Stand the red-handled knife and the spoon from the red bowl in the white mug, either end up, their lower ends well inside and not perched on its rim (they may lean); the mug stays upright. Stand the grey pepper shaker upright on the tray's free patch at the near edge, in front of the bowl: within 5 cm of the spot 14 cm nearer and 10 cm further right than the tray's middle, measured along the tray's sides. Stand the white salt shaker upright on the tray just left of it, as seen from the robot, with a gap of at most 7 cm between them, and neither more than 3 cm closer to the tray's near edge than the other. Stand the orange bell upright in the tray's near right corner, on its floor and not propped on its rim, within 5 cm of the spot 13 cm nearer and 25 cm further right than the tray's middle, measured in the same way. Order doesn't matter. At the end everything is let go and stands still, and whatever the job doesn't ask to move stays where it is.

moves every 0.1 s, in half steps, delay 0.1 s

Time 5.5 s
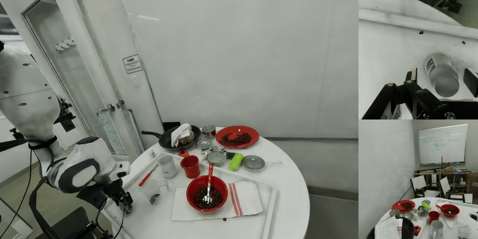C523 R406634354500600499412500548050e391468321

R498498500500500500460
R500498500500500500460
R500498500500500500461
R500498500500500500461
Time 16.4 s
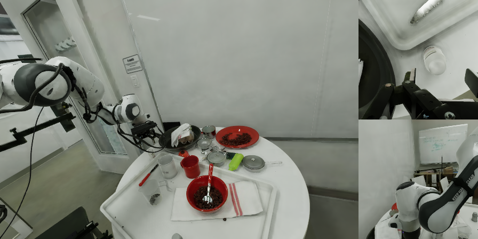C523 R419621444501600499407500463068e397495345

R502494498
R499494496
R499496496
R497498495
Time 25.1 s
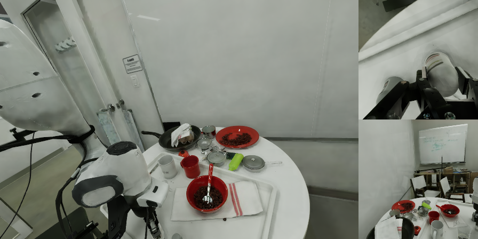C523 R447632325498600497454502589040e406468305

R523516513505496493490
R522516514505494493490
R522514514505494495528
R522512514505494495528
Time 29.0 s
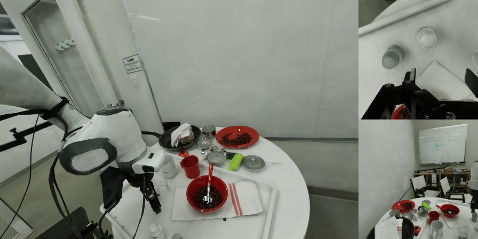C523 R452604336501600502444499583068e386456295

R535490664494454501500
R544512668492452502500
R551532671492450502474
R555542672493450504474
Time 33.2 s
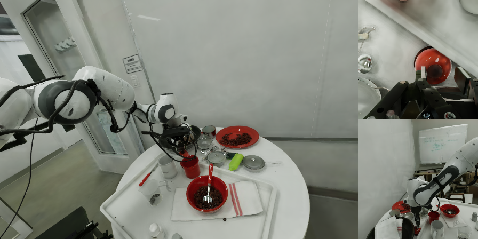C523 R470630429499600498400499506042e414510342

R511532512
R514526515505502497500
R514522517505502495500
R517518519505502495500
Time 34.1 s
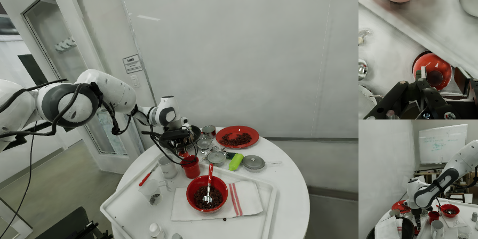C523 R471633430499600498400499506042e415513342

R509510512
R506506507
R503500503
hold
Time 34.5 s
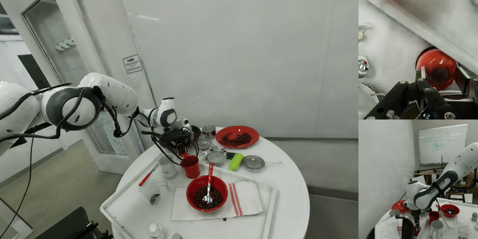C523 R472635431500600500400500507042e415514343

R500496500
R500496498
R499498496
R499498496
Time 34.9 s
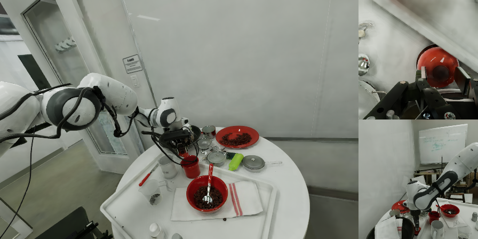C523 R472634432501600500400501507042e414514343

R499498496
R497498497
R497498497
R497498497
R497498497500500502460
R497498497500500502460
R497498497500500502461
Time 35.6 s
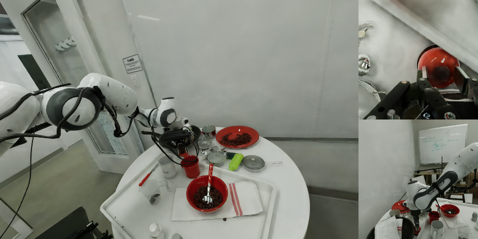C523 R472634432501600500400501507029e414514343

R497500497500500502471
R495502495498500502477
R495502497498500502477
R495502497498500502477
R495500497
R495500497
R495500497
R495500497
R501500494
R506498492
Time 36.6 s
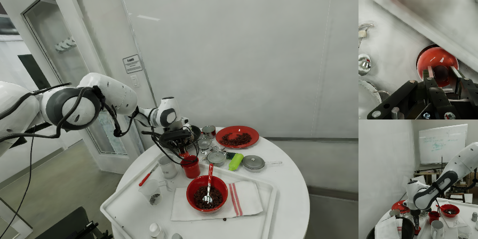C523 R472634431501600499400501507023e415514343

R518498490
R530496489
R546494487
R557494489
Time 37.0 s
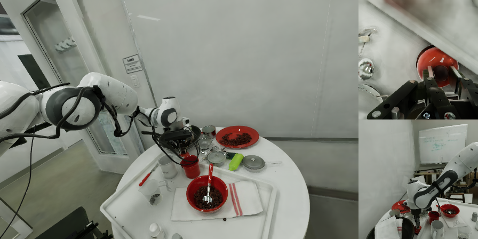C523 R474634429500600498400500508023e416514342

R562492494
R562492500
R551494507504496499490
R541494511506496499490
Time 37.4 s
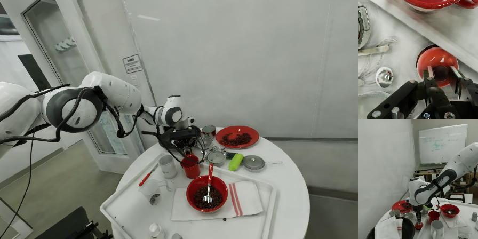C523 R482632425500600497400500508023e418515340

R528496516506496499490
R520498518
R515498519
R513500520
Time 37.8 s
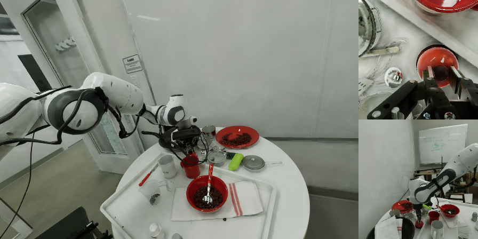C523 R484632425500600498400500507023e419516340

R512500518
R512500518
R510500516
R507500513
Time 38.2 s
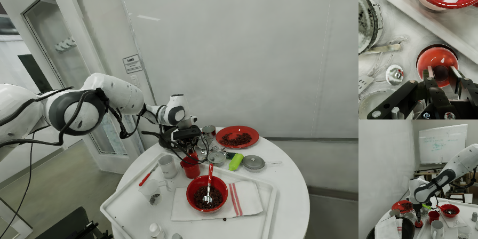C523 R485632426500600499400500506023e419517340

R504500507
R501500504
hold
R496498501
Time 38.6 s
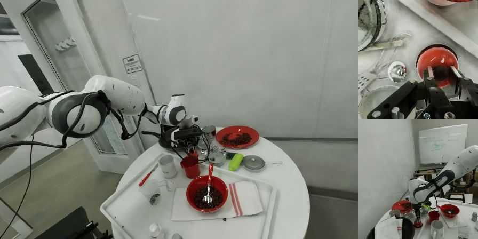C523 R486632427500600500400500506023e419519340

R496498501
R496498499
hold
hold
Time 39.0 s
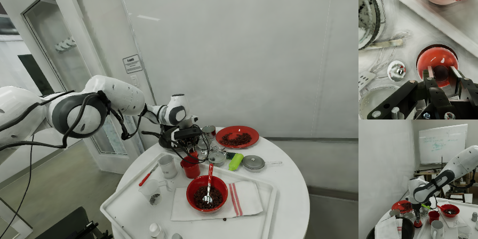C523 R485632427500600500400500506023e419518340

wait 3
R500488498
R500480498
R500454498
R499430496
R497388497
R494358493
R493338471498506500490
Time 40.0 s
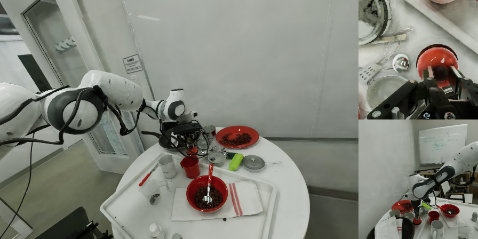C523 R487617429501600501400501506023e418510338

R490332449498510502490
R492354403497522503490
R496380364497532503490
R499418330496540501490
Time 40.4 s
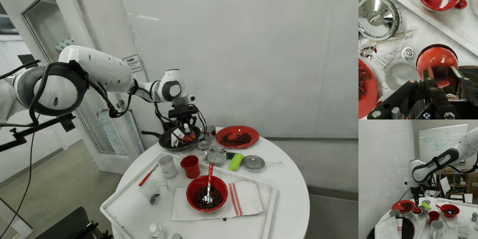C523 R488596420500600500401500515023e415495331

R498446310496544501490
R495470304500546498490
R493484307501548496490
R492498311501548496490
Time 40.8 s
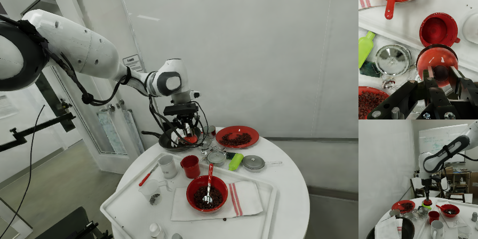C523 R490591397498600498406499533023e412481321

R491504315503548495490
R494510321503548493490
R495514325503548493490
R498520328503548493490
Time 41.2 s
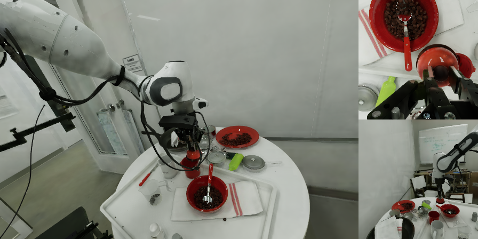C523 R491594370497600497416499554023e408472311

R499524332505546493490
R502528336504546491490
R502532338502546491490
R503536341502546491490
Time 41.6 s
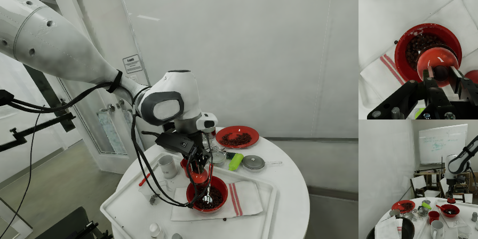C523 R492600344497600497430500572023e407468304

R506540345502546491490
R509546348502544491490
R509552350502544491490
R512562354502542491490
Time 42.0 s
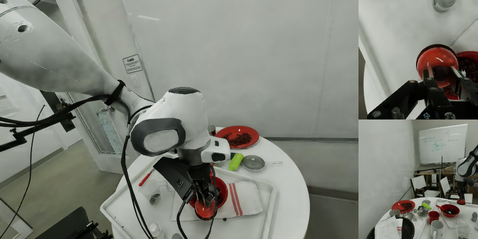C523 R493608319497600498448500585023e409467298

R515574357500542492490
R519584375501536494490
R521592393499530494490
R521588430499518494490
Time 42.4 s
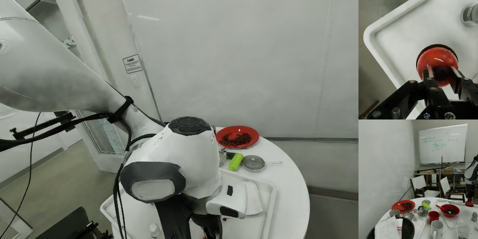C523 R493620297497600499468500595023e415471295

R521580458498510492490
R523562485500504492490
R525546501501500494490
R526532504501498494490
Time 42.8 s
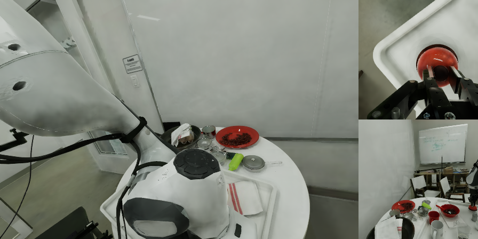C523 R492629294497600498472501596023e421475295

R525524503501498494490
R525518501502498491490
R524516499502498491490
R522514499503498493490
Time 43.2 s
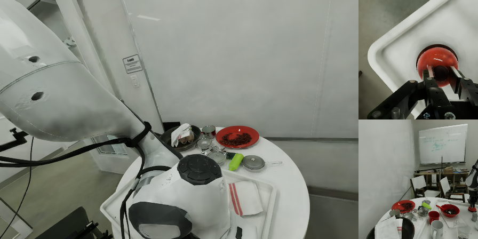C523 R492631294497600498471501596023e422477295

R522512499501500494490
R522510499501500494490
R520510499501500494490
R520508499501500494525
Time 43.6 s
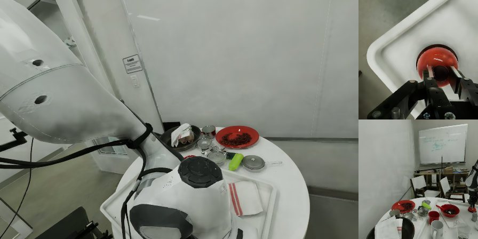C523 R493632294497600498471501596023e423478295

R520508499501500494525
R520506499501498494525
R520506499501498494517
R516506500501500494507
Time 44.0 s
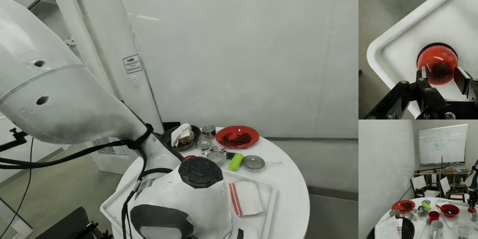C523 R494632294499600498471501596048e424478295

R510506500
R506504499
hold
hold
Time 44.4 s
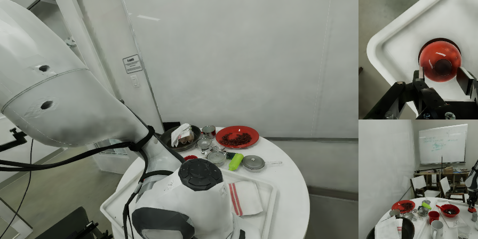C523 R495633294500600498471502596047e424479295

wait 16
R498486500
R498474500
R498444511500496502500
R496418519498494502500
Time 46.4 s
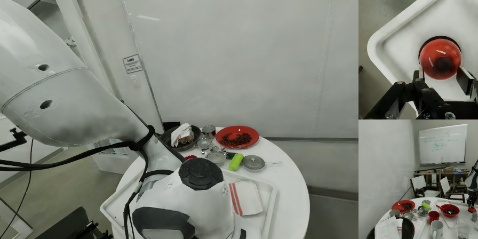C523 R497632294501600499471501596047e423478295

R497406560494480510500
R497404595489470515500
R502418627486462518500
R509436641481458517500
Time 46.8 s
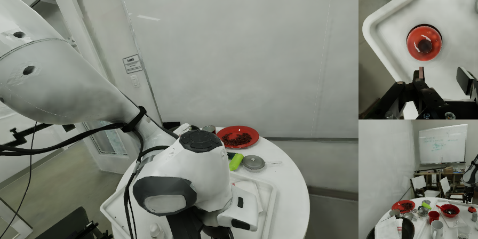C523 R498619307498600498458500591047e417473298

R515454640479456517500
R521468637477456517500
R527480637477456517500
R535492638475456516500
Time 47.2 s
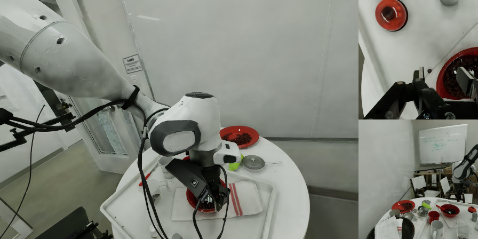C523 R498610332492599492437501578047e415474306

R540504639475456516500
R542510640475454516500
R546516639475454516500
R548520639475452516500
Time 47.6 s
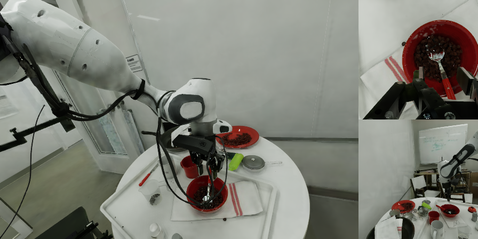C523 R500607359487597481418500558047e420486317

R548526620476458512500
R548532604479464509500
R542538568481474506500
R538540541484484504500
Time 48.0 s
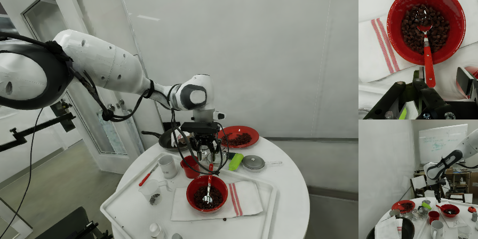C523 R503610376485595474409498542047e424500326

R532532513486492501500
R526520498487496499500
R520510489487498497500
R515504486489498496500
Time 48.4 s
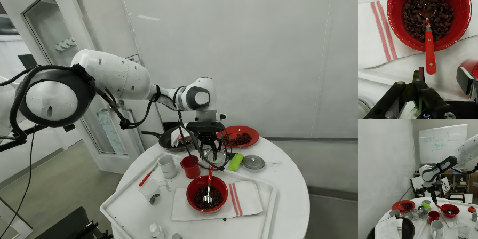C523 R505613379485595473408497540047e426508328

R511502485489498496500
R509502484489498498500
R505504487489500498500
R505506493494500499500
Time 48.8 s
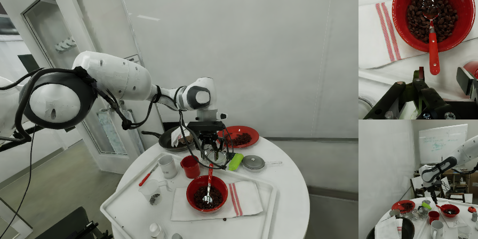C523 R506612377486594469408499539047e427509329

R502506498
hold
hold
R498496502
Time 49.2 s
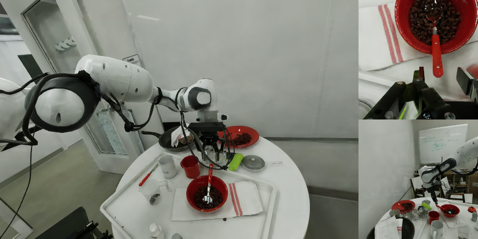C523 R507614377486594468408500539047e427511329

R498496500
hold
hold
hold
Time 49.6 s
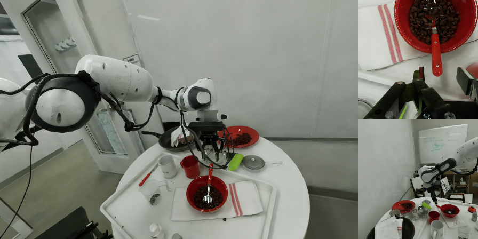C523 R507614377486594468408500539047e427511329

hold
R499506496
R501516496
R498532490
R496548484500502498500
R496554482
R498552484
R501542485
